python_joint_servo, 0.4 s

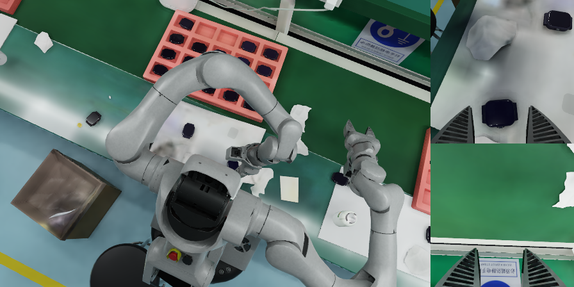R joints -92 -61 52 -138 -71 58 41, 456 -367 173, 71 3 -71, -5 100 0, 61. L joints -57 -14 118 -98 2 -58 -59, 177 -19 62, -10 33 -94, 95 31 0, 76. Camera -70 -63 1392, 21 10 -97, 41 -91 -1
right.servo_j([-1.614, -1.064, 0.900, -2.410, -1.245, 1.017, 0.722])
right.gripper.move(0.061)
left.servo_j([-0.988, -0.250, 2.067, -1.718, 0.039, -1.009, -1.027])
left.gripper.move(0.076)

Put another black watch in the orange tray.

right.gripper.move(0.062)
left.servo_j([-0.969, -0.239, 2.089, -1.721, 0.044, -0.968, -1.016])
left.gripper.move(0.078)
